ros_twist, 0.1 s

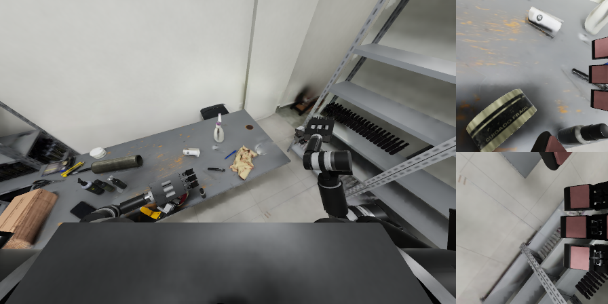R 626 -487 322, 76 15 -63, 16 -99 -4, 40, tips -23 92 160, -33 131 159, -39 153 137, -35 171 109. L 379 238 162, -20 -63 -75, -96 27 3, 80, tips -26 -96 159, -7 -181 188, -13 -203 162, -13 -221 133. Base. Camera 113 -3 867, 61 -1 -79, 0 -100 1

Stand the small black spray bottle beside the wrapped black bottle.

right_twist: {linear: {x: 0.000, y: 0.000, z: 0.000}, angular: {x: 0.00, y: 0.00, z: 0.00}}
right_gripper: {position: 0.039}
right_thumb: {thumb_x: 0.000, thumb_y: 0.000, thumb_z: 0.000}
right_index: {index_x: 0.000, index_y: 0.000, index_z: 0.000}
right_middle: {middle_x: 0.000, middle_y: 0.000, middle_z: 0.000}
right_ring: {ring_x: 0.000, ring_y: 0.000, ring_z: 0.000}
left_twist: {linear: {x: -0.020, y: -0.257, z: -0.057}, angular: {x: 0.01, y: 0.02, z: -0.40}}
left_gripper: {position: 0.080}
left_thumb: {thumb_x: 0.000, thumb_y: 0.000, thumb_z: 0.000}
left_index: {index_x: 0.000, index_y: 0.000, index_z: 0.000}
left_middle: {middle_x: 0.000, middle_y: 0.000, middle_z: 0.000}
left_ring: {ring_x: 0.000, ring_y: 0.000, ring_z: 0.000}
cmd_vel: {linear: {x: 0.000, y: 0.000}, angular: {z: 0.00}}
